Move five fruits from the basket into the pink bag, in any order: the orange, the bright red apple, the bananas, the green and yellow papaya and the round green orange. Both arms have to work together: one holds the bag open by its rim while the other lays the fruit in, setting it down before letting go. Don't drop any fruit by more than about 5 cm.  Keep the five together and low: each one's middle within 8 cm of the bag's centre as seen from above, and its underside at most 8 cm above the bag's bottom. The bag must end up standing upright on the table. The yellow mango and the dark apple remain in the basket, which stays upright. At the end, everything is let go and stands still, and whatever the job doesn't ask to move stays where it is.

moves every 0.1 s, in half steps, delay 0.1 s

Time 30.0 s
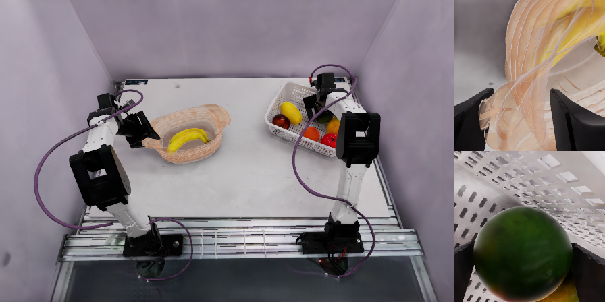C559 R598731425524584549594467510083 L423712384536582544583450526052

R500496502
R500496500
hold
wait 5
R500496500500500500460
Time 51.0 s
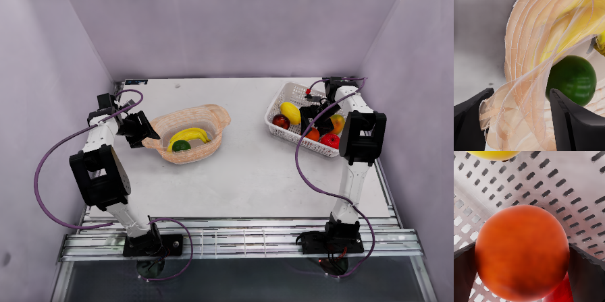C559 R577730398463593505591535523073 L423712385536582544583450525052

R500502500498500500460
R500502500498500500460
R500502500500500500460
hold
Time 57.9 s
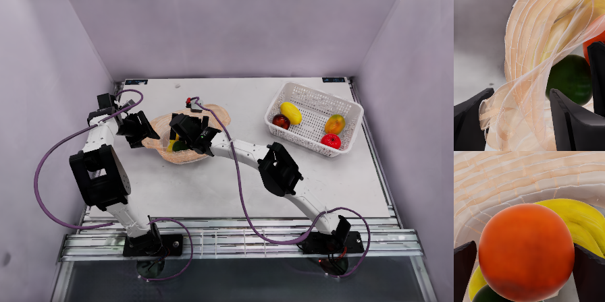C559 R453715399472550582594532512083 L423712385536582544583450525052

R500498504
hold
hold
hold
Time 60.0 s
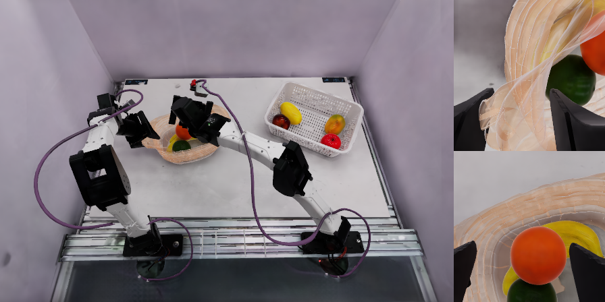C559 R462689401476545586592539506083 L423712385536582544583450525052

R625498513481524489500
R624510507479522487500
R622508500479520487500
R618498502483520491500
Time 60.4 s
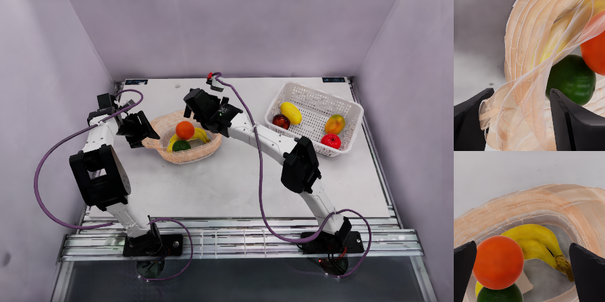C559 R476692404487553584594532495083 L423712385536582544583450525052

R618492502483520491500
R618494500482520493500
R616494500482520493500
R617500496481520491500
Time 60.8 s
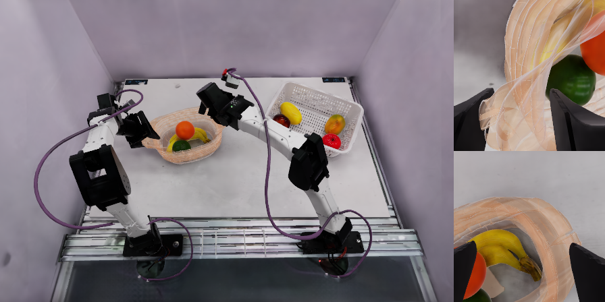C559 R490693406497559581595527483083 L423712385536582544583450525052

R615502494481518491500
R615502494481518491500
R615504492479518490500
R615502490478518492500
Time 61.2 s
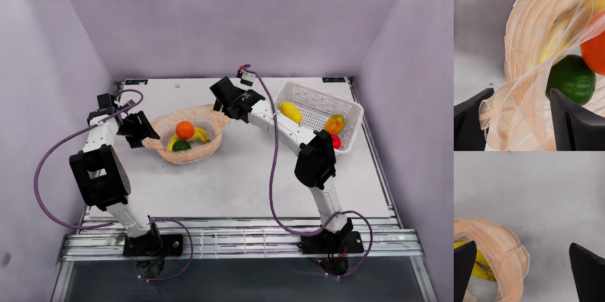C559 R505695408509565576594520473083 L423712385536582544583450525052

R613502490478516492500
R611502488478516492500
R609502486480516493500
R609504484478516492500
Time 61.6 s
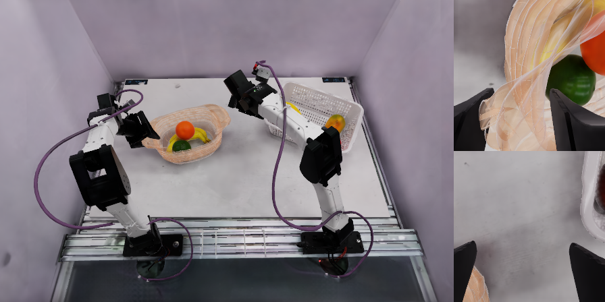C559 R519697411519569569592513463083 L423712385536582544583450525052

R607504483478516492500
R607504483478514492500
R607502483479514490500
R607502483479514490500
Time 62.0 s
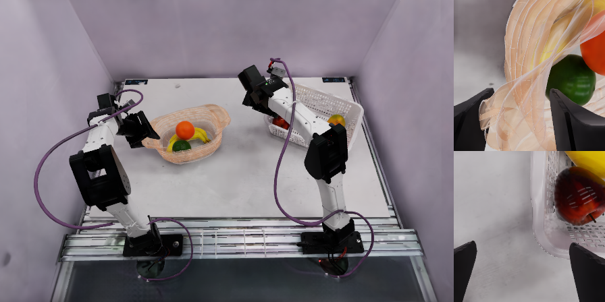C559 R533699412528573562588506453083 L423712385536582544583450525052

R605502483477514490500
R603504485477514490496
R601504487479514490500
R599512489477514490500
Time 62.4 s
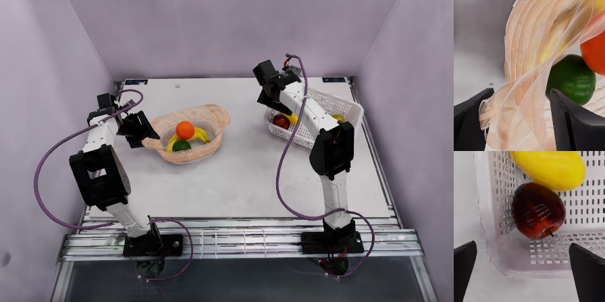C559 R548698413536576554584499446080 L423712385536582544583450525052

R601524489473514490500
R601526491473514488500
R601528489473514488500
R601526487473514488500
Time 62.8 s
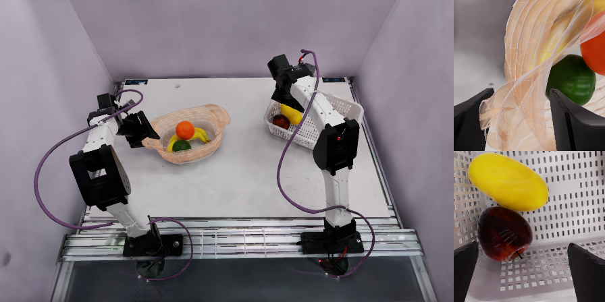C559 R562701415544578545579491439080 L423712385536582544583450525052

R601522487473514488500
R601520487473516488500
R605520485471516486500
R605520483473514488500
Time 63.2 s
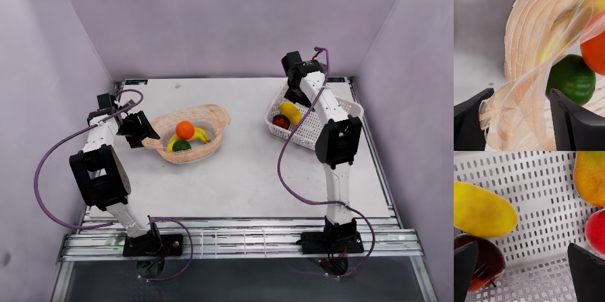C559 R575703418549579536574484434080 L423712385536582544583450525052

R606520481477510488500
R602518479479508489500
R590512480483506491500
R575514483485504491500
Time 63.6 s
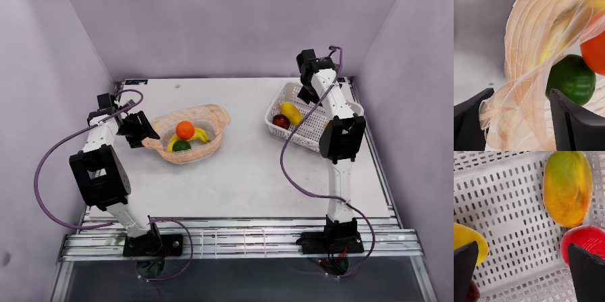C559 R589705418553580528569478431080 L423712385536582544583450525052

R553514486486502493500
R545514489488502493500
R541514491490502495500
R541512493492502495500
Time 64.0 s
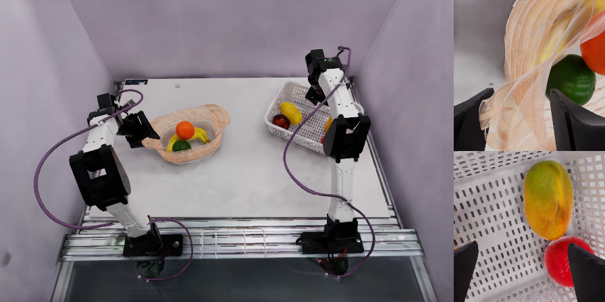C559 R594707417555580525569474432080 L423712385536582544583450525052

R543508493494504496500
R541508493494504496500
R537508491492504495500
R535510490492502495500
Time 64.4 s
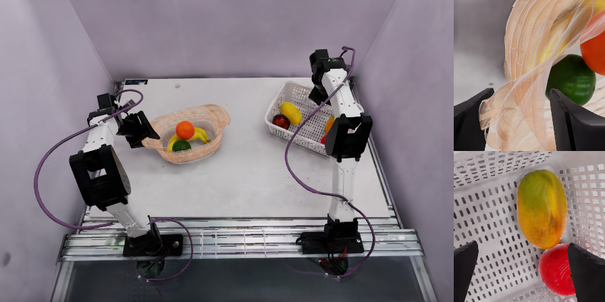C559 R598707418555580524568474432080 L423712385536582544583450525052

R533510490492502495500
R529506490494502498500
R525506490494504498500
R521506487494504498500
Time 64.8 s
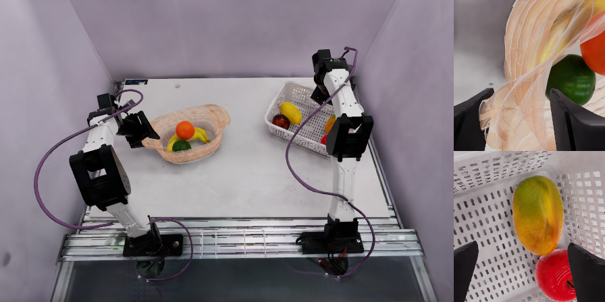C559 R600708418556580524568473432080 L423712385536582544583450525052

R517506487494502498500
R517504487494502498500
R517504487494502498500
R515504487494504498500
R511504487494502498500
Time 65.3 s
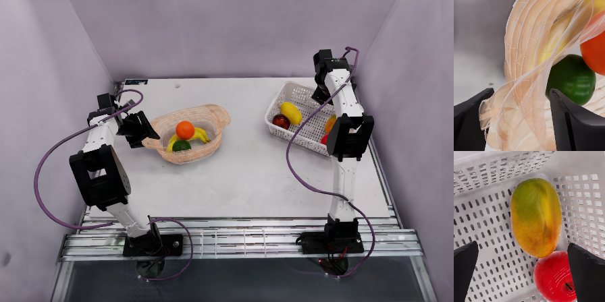C559 R601708418556580523567473431080 L423712385536582544583450525052

R505504488
R501504490
R499504492
R498502494
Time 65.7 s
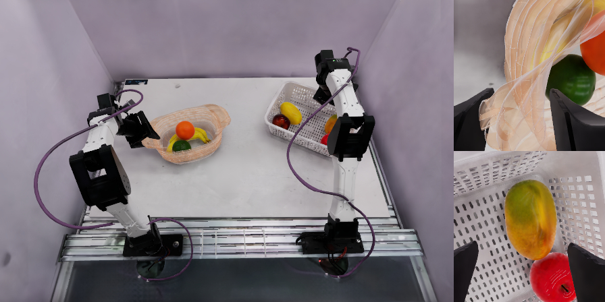C559 R602708418557579522567471431080 L423712385536582544583450525052

R498502496
hold
hold
hold
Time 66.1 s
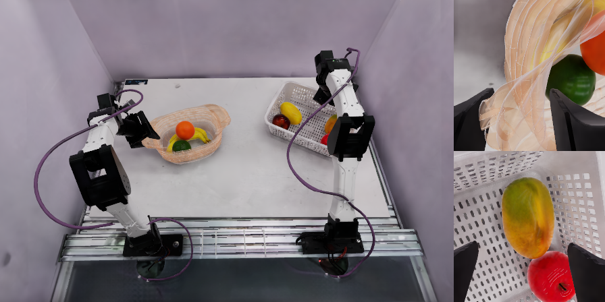C559 R602708417557580521567470432080 L423712385536582544583450525052

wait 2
R506526494492500501500
R513554489482500503500
R517578483480500505500
R519588481482500505500
R517576483488502505500
